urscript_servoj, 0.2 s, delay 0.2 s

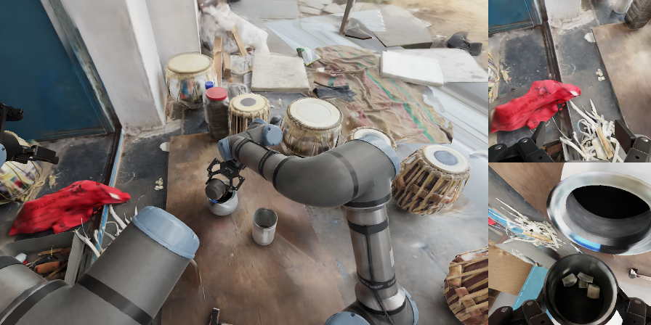R joints -60 -125 -81 -98 145 26, 475 61 176, -68 55 -48, -42 -83 -37, 78. L joints -25 -67 -101 -90 63 63, 381 528 420, 49 -2 -87, -2 -100 2, 87. Camera -106 -54 938, 69 1 -72, 2 -100 1
servoj([-1.0554, -2.1802, -1.4089, -1.7120, 2.5274, 0.4482]) # right
rq_move(28) # right
servoj([-0.4300, -1.1665, -1.7670, -1.5792, 1.1050, 1.0997]) # left
rq_move(2) # left

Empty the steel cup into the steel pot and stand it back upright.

servoj([-1.0984, -2.3075, -1.2534, -2.0878, 2.6479, 0.2653]) # right
rq_move(144) # right
